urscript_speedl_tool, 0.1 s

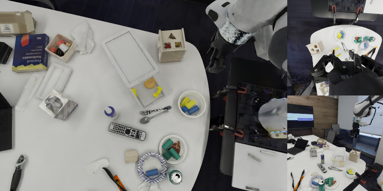R 227 545 272, -1 100 -1, -17 -1 -98, 61. Camera 992, 0 96 26, 100 0 0

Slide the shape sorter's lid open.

speedl(in_tool([-0.063, -0.173, 0.162, -0.02, 0.00, -0.17]), a=5)
rq_move(129)
